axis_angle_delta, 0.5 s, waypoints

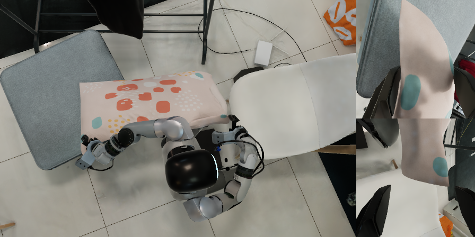R 213 137 659, -10 56 -82, 11 83 55, 77. L -393 203 587, -44 45 -78, -52 58 63, 61. Camera -34 14 1878, 3 16 -99, 98 -21 0

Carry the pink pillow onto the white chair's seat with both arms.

right position: -2.0 1.1 -1.0; rotation: -0.24 -0.80 -0.54 8.5; gripper: 7.8
left position: 0.0 0.1 0.0; rotation: 0.96 -0.24 -0.17 0.2; gripper: 5.0
